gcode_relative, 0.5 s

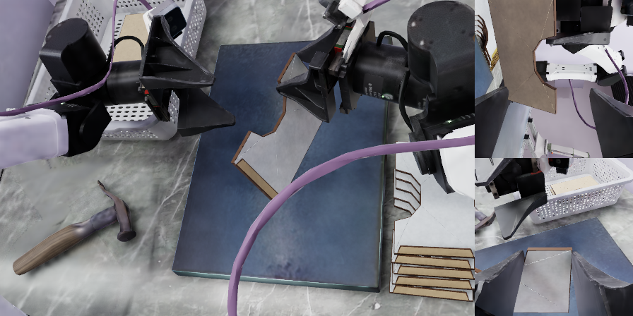R 361 -49 206, 35 94 1, 94 -35 -4, 49. L 331 52 202, 8 -100 -6, 1 -6 100, 85. Camera -19 -189 717, 43 33 -84, 13 -95 -30

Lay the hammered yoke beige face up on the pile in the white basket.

T1 G91 G1 X-1.6 Y-3.5 Z17.9 A5.8 B-1.3 C-1.6 S7.5
T2 G91 G1 X-5.2 Y-15.5 Z-1.1 A-1.6 B1.4 C0.9 S85.8
